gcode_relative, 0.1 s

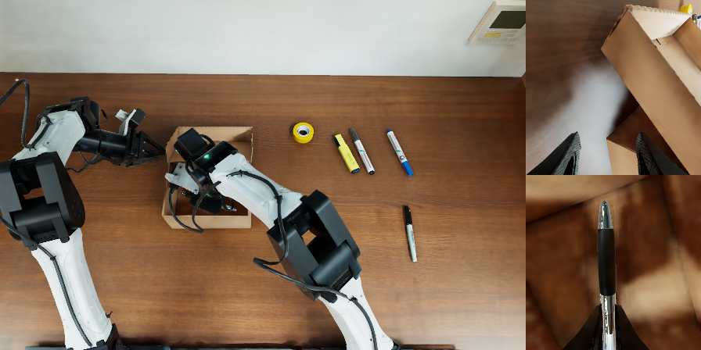R 353 98 33, 8 23 -97, 95 -33 0, 9. L 468 231 48, 11 -78 -61, -8 -62 78, 40. Camera 44 -31 835, 43 0 -90, 1 -100 1

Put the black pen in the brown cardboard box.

T1 G91 G1 X0.0 Y0.0 Z0.0 A0.0 B0.0 C0.0 S0.0
T2 G91 G1 X0.0 Y0.0 Z0.0 A0.0 B0.0 C0.0 S40.4
